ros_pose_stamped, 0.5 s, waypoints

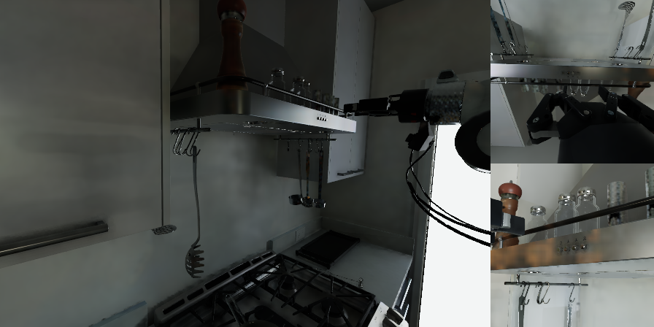R 403 162 790, 95 31 3, -31 95 0, 76. Camera -4 684 693, 89 -45 -9, -45 -89 2
pose: {position: {x: 0.4035, y: 0.1617, z: 0.7904}, orientation: {x: -0.112, y: 0.688, z: 0.112, w: 0.708}}
gripper: {position: 0.0758}

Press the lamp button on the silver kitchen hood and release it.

pose: {position: {x: 0.3994, y: 0.1576, z: 0.7803}, orientation: {x: -0.113, y: 0.697, z: 0.110, w: 0.699}}
gripper: {position: 0.0868}
